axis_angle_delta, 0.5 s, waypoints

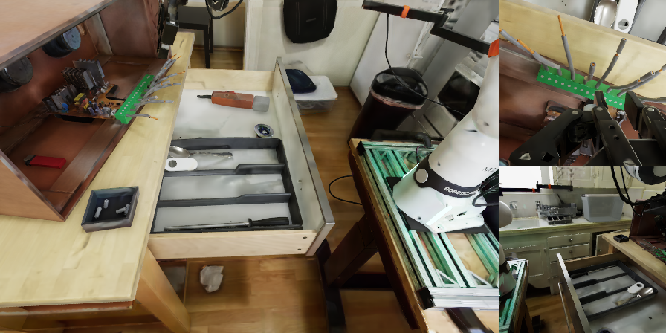R 701 -217 151, 33 14 -94, -35 93 1, 27. Camera 494 381 414, -3 -67 -74, -100 -2 6

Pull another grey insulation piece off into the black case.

position: 0.0 -2.1 0.2; rotation: -0.67 0.63 0.38 2.2; gripper: 2.7
